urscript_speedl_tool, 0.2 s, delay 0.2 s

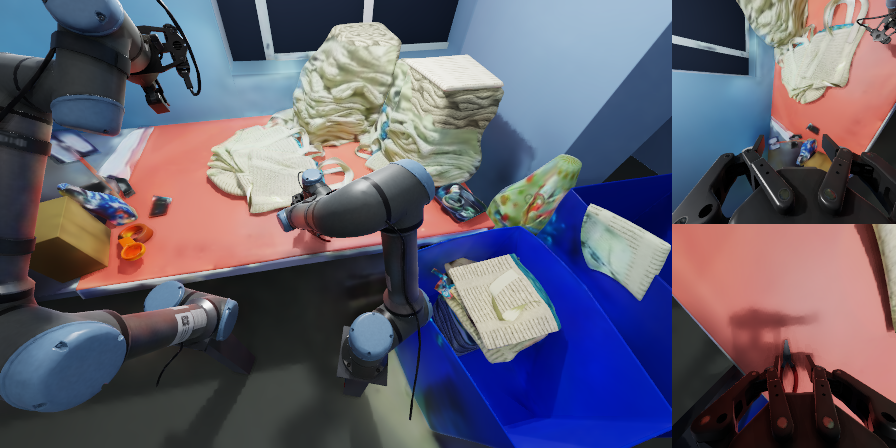R -83 948 729, 0 100 -1, 39 1 92, 41. L -418 285 646, -30 64 70, 26 76 -59, 87. Camera 980, 0 78 63, 100 0 0

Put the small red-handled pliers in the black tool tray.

speedl(in_tool([0.001, -0.004, 0.030, -0.04, 0.01, 0.00]), a=5) # right
rq_move(134) # right
speedl(in_tool([0.000, 0.000, 0.000, 0.00, 0.00, 0.00]), a=5) # left
rq_move(0) # left
